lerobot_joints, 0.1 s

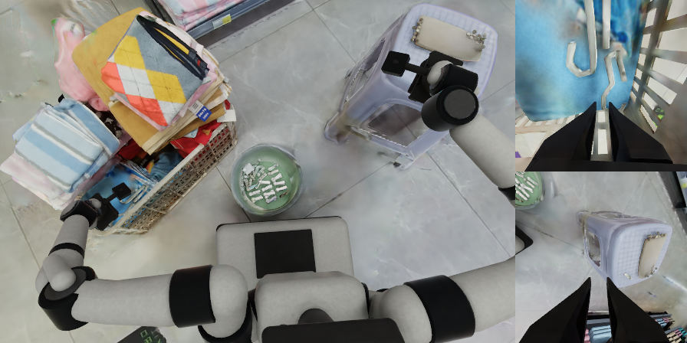R joints -76 73 -52 -121 -5 67 -79, 451 -317 609, 30 -17 -94, 82 -46 35, 23. L joints -49 82 -80 -74 23 12 -45, 251 558 247, -7 0 -100, -76 -64 5, 18. Camera 137 86 1249, 22 -2 -98, -8 -100 0
{"right_j1.pos": -76.0, "right_j2.pos": 72.7, "right_j3.pos": -52.0, "right_j4.pos": -120.8, "right_j5.pos": -5.1, "right_j6.pos": 66.6, "right_j7.pos": -79.2, "right_grip.pos": 25, "left_j1.pos": -48.8, "left_j2.pos": 81.7, "left_j3.pos": -80.0, "left_j4.pos": -73.6, "left_j5.pos": 22.9, "left_j6.pos": 12.0, "left_j7.pos": -45.0, "left_grip.pos": 20}

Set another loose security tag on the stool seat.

{"right_j1.pos": -76.0, "right_j2.pos": 72.7, "right_j3.pos": -52.0, "right_j4.pos": -120.8, "right_j5.pos": -5.1, "right_j6.pos": 66.6, "right_j7.pos": -79.2, "right_grip.pos": 26, "left_j1.pos": -50.5, "left_j2.pos": 83.0, "left_j3.pos": -80.6, "left_j4.pos": -75.6, "left_j5.pos": 22.7, "left_j6.pos": 12.9, "left_j7.pos": -45.6, "left_grip.pos": 20}
